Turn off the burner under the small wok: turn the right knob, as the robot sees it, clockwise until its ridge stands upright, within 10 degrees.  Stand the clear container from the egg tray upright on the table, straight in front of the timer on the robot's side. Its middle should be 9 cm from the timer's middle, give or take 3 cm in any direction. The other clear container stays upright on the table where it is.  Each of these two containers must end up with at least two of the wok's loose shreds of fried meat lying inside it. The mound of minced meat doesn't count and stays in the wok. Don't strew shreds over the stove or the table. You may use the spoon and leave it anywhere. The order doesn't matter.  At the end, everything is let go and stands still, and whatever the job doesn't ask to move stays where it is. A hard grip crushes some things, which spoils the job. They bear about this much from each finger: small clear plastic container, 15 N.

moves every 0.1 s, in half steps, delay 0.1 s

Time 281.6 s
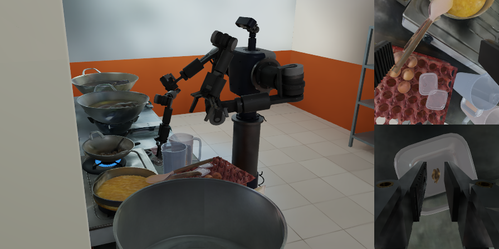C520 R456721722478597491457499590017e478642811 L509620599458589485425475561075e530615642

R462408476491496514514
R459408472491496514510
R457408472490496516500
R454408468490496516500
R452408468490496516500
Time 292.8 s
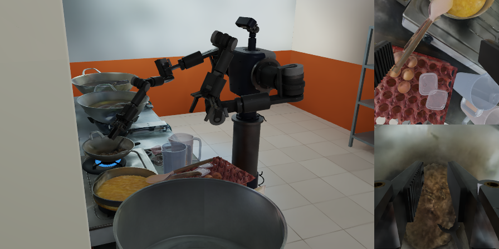C520 R396675674447569450430497571023e470618794 L509620599458589485425475561075e530615642

R487606502502514490500e539552450
R501570503503506492500e525530473
R505528498e510512489
R503506497
R503502499
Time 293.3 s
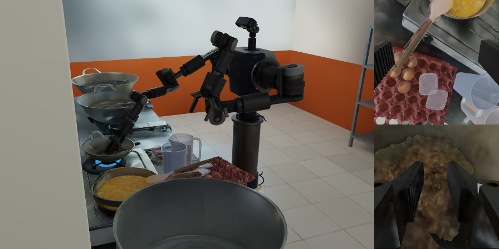C520 R392693674447572456435499576023e477628784 L509620599458589485425475561075e530615642

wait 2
R500508500
R498518499
R500518500
R502514501
R500506500500500500495
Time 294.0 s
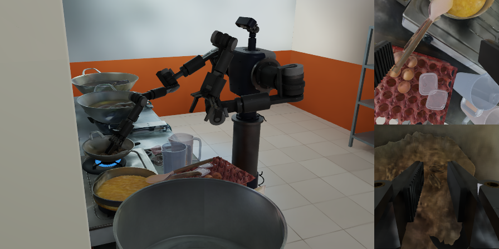C520 R392695674447572455435499576023e477628783 L509620599458589485425475561075e530615642

R500502500500500500495
R502502501500500500495
R502502501500500500495
R500500500500500500495
R500500500500500500495
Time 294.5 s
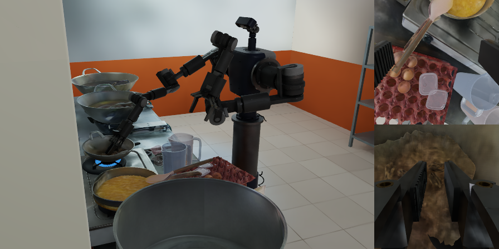C520 R392696674446572455435499576016e478629783 L509620599458589485425475561075e530615642

R501500498500500500495
R500500500500500500495
R500500500500500500495
R500500500500500500495
R500500500500500500495
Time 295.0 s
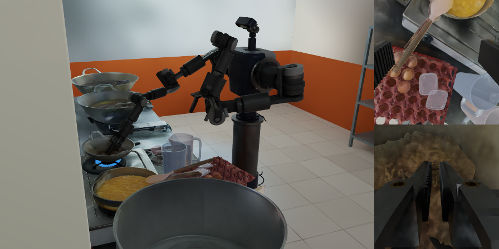C520 R392696674446572455435499576007e478629783 L509620599458589485425475561075e530615642

R500500500500500500495
R500500500500500500495
R500500500500500500495
R497486501500500500508
R494472504
R517452519
R539440533
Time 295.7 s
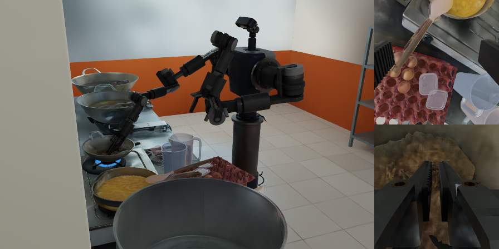C520 R394693675447572456435500576007e477628785 L509620599458589485425475561075e530615642

R545434540
R544432542
R546430542
R549430541
R552430544
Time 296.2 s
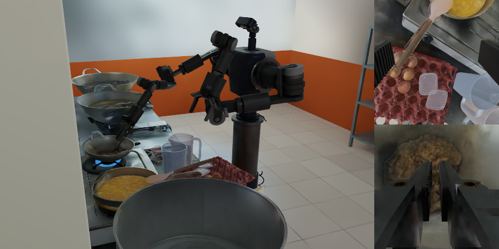C520 R407676685447572456436500576007e471627800 L509620599458589485425475561075e530615642

R554430545
R555428548
R557424548
R559424549
R561428550
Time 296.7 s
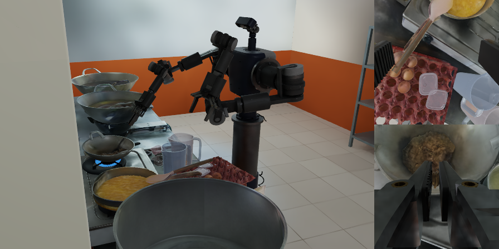C520 R423659697447573456435500576007e467622812 L509620599458589485425475561075e530615642

R564428551
R566428554
R538454531e489460524
R507484505e493476512
R497498503
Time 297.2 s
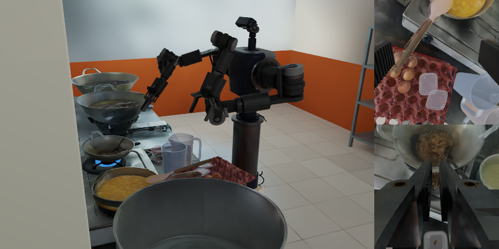C520 R437644707447572455435500576007e464614818 L509620599458589485425475561075e530615642

hold
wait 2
R506536500504500495500e503508499
R525630501516498480500e508528496
R550732514528498463500e514548490
R575796540536498453500e520560490
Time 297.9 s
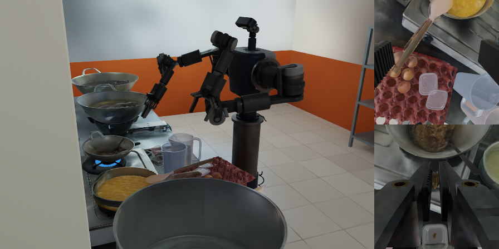C520 R440661708454580461435500576007e465616819 L509620599458589485425475561075e530615642

R588800568539500457500e523562489
R580750580534504465500e520552490
R555654558522502480500e515534493
R521562529511500493500e507514498
R504512506
